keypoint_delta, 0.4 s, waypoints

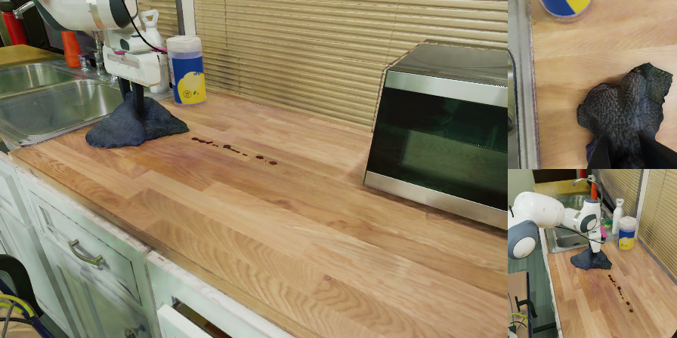R -318 323 856, -1 100 0, 76 1 -65, 30. Camera 387, 0 51 86, 100 -1 0

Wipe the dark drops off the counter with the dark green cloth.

R500499494525501482480500521
